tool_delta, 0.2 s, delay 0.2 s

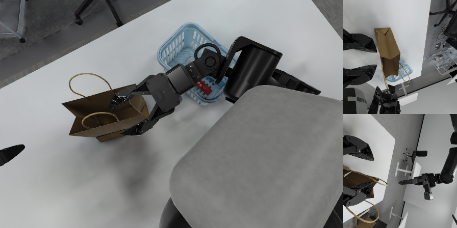R -130 504 69, -84 29 -45, -52 -22 83, 53. L -353 492 5, 60 59 55, 70 -71 1, 30. Camera 845, 0 99 17, 100 0 0

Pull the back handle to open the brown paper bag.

R518506446499500499503 L500500500500500500499
